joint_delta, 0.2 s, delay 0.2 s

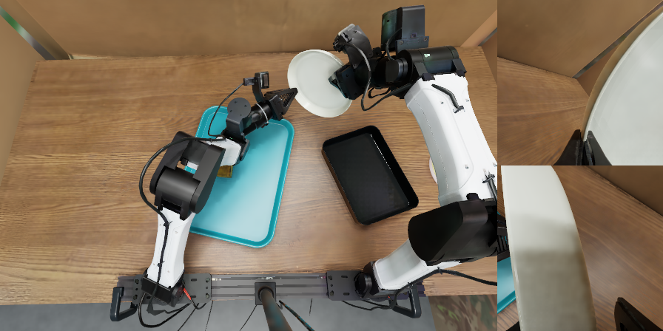R joints 3 106 104 -54 -16 -28, 476 -177 247, 55 30 -78, 57 -81 9, 42. L joints -25 135 73 66 30 -51, 503 -80 148, 57 -82 6, -57 -34 75, 3. Camera 66 36 788, 33 1 -94, -2 -100 -2

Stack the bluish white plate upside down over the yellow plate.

R499499498502494497458 L499499498500498500497
